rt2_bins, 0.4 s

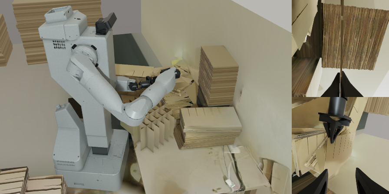R 470 118 456, -32 76 -56, -33 47 82, 39. L 442 275 311, 98 21 5, -7 7 100, 2. Camera 514 -1540 1420, -8 82 -56, 99 10 0

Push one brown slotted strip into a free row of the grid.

0 128 128 128 128 128 128 146 95 115 128 126 102 78 255
